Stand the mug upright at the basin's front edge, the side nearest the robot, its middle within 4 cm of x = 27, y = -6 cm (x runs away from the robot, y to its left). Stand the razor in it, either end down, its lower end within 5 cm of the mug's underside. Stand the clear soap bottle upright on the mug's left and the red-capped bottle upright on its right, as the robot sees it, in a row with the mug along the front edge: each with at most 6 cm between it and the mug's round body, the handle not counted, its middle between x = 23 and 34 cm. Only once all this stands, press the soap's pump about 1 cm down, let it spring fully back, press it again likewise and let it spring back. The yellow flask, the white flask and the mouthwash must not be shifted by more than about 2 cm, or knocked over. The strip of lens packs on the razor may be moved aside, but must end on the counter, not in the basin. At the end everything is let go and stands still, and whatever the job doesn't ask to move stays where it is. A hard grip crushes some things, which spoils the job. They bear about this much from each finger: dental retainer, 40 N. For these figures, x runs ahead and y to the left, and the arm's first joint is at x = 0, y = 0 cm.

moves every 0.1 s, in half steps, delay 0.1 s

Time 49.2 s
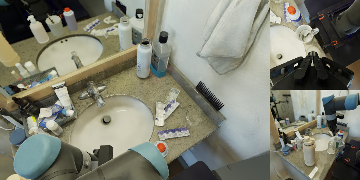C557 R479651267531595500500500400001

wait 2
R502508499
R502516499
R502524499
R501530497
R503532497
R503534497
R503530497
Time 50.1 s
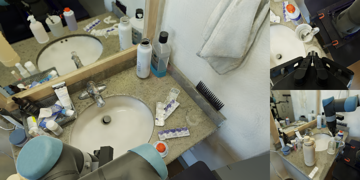C557 R479654267531595500501500400001

R503526497
R503518497
R503514497
R503510497
R503508497
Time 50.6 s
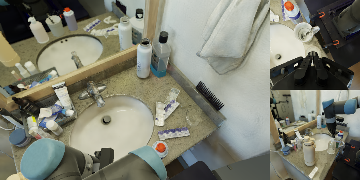C557 R479657267531595500501500400001

R503506497
R503506497
R503506497
R503506497
R503498497
R501492497
R502482499
R500472500
R500470500
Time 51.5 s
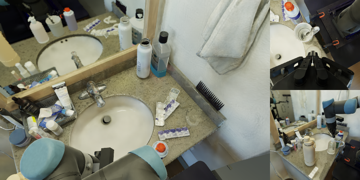C557 R479656267531595500501500400001

R500472500
R502480499
R502486499
R502498499
R500506500
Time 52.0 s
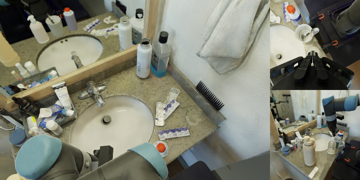C557 R479652267531595500501500400001

R500514500
R502520499
R501526497
R503530497
R503528497
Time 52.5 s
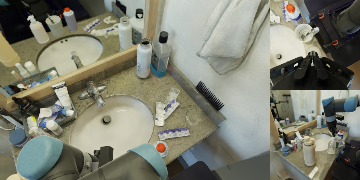C557 R479654267531595500501500400001

R503524497
R503518497
R503514497
R503510497
R503508497
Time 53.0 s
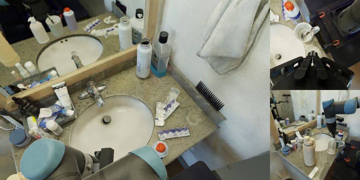C557 R479657267531595500501500400001

R503506497
R503506497
R503506497
R503506497
R503508497
R503510497
R503510497
R503510497
R503508497
R502508495
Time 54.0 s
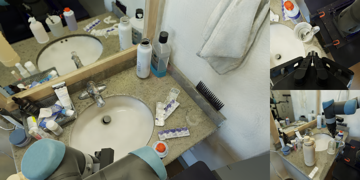C557 R479657267531595501501500400001

R502506495
R503506497
R503506497
R503506497
R503496497
R503486497
R503468497
R503454497
R497432503500500500526
R493416509500500500526
R478396534500500500540
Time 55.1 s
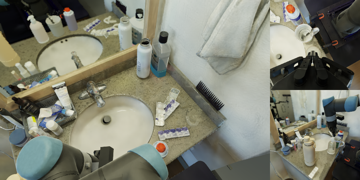C557 R479652267531595500501500400001

R466380556500500500540
R455384572500500500540
R449392579500500500540
R455414572500500500540
R461432561500500500540
